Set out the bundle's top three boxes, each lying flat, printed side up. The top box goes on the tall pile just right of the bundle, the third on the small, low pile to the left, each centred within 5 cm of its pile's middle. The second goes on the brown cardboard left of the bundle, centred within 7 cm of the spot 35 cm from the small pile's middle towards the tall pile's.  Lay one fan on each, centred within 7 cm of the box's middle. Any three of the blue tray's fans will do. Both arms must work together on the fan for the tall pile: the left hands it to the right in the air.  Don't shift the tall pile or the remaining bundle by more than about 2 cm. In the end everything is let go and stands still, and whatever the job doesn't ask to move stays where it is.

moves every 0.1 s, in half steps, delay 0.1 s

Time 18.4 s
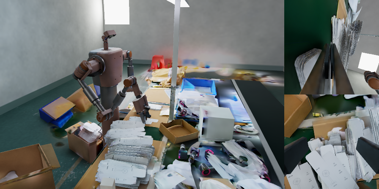C520 R505672592532594486459500409078e436669610 L501715658496541409499409459002e477685804

L500492500
L500492500
L500492500
L500494500
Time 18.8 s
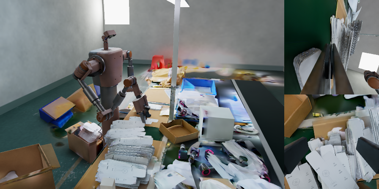C520 R505672592532594486459500409078e436669610 L501714658496541409498409459002e477685804

hold
hold
hold
L501484508
L504470516
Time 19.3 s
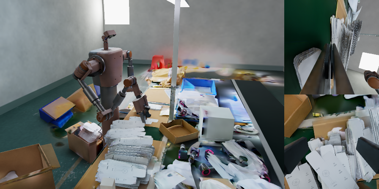C520 R505672592532594486459500409078e436669610 L501713659496542409498409458002e477685805

L513448540
L521432563500502500500
L537454589499508498499
L548486606500510500500
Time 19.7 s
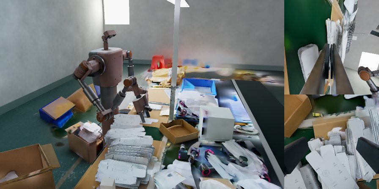C520 R505672592532594486459500409078e436669610 L505702671493541409496409459002e482684816

L556500616502510499500e564470609
L554502617502510499500e555462608
L556502616503508501500
L556504616503508501500
